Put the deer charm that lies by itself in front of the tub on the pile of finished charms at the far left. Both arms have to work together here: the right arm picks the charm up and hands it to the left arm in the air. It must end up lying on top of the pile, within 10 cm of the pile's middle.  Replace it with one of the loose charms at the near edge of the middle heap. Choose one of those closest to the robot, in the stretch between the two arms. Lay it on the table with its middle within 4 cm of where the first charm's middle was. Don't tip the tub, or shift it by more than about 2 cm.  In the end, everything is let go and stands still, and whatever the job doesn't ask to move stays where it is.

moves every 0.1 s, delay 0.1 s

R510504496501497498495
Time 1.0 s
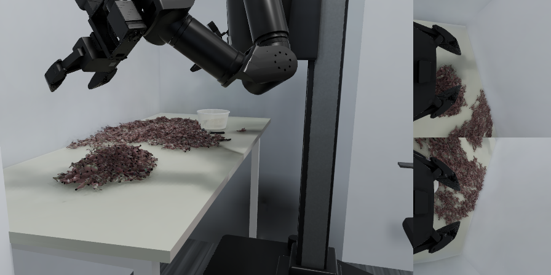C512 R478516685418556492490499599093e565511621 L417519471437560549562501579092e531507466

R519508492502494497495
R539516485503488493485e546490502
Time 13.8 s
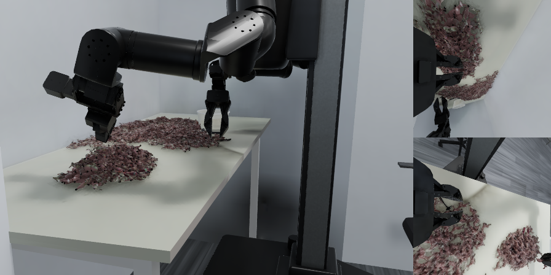C512 R507569576492586450401500515028e592499633 L432552501482556581531425558009e515494447

R500513494 L502514501e499495494
R499506497 L503512497
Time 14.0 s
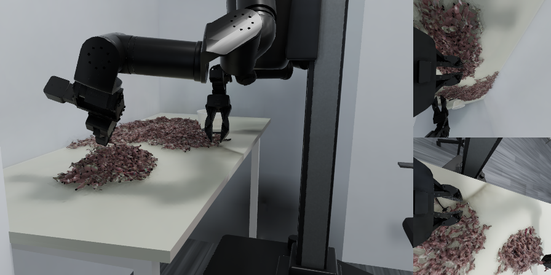C512 R507572574492586450401500516028e591499631 L432555501482556581531425558009e515494447

R500502500 L503508498
R500501501501500500472 L502504499500500500514
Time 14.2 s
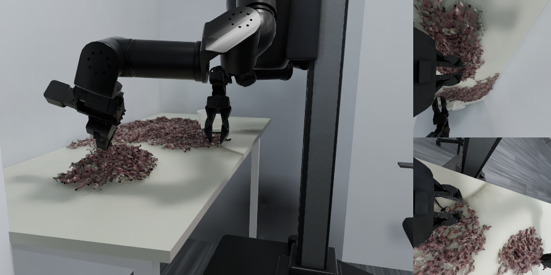C512 R507573573492586450401500516028e591500631 L432556501483556581531425558009e515493446

R500502500501500500472 L501502500500500500513
R500501499500500500480 L501502501500500499511
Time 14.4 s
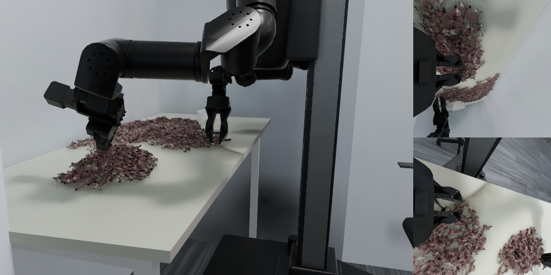C512 R507573573492587451401500516020e591500631 L432557501482556581531425558014e515493446

R500501500500500500481 L501501501500500499505
R502491501500500500481 L503495492
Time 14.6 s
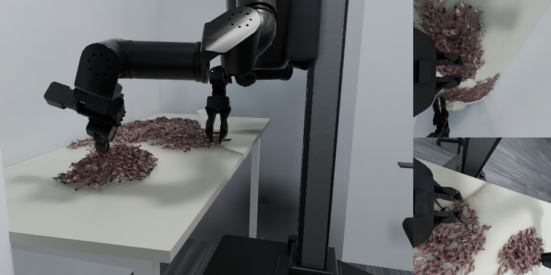C512 R507573573492587451401500516020e591500631 L432557501483556581531425558021e515493446

R505481501500500500481 L505489484
R506475502 L506472473500500500512e507479478
